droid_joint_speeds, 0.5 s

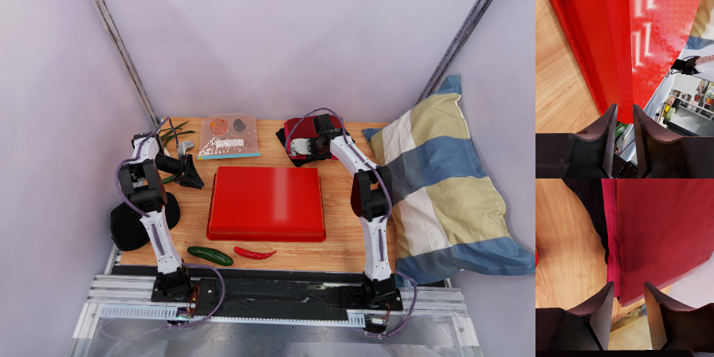R joints 17 134 116 -44 2 -81, 554 -176 74, 46 11 -88, 88 12 47, 35. L joints 18 129 104 -87 54 33, 356 289 107, 3 -84 -55, -6 -55 83, 19. Camera -166 32 995, 53 1 -85, 3 -100 1

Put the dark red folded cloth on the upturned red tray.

[0.00, 0.01, 0.01, 0.00, 0.00, 0.01, 0.59, 0.00, 0.00, 0.00, 0.00, 0.00, 0.00, 0.79]
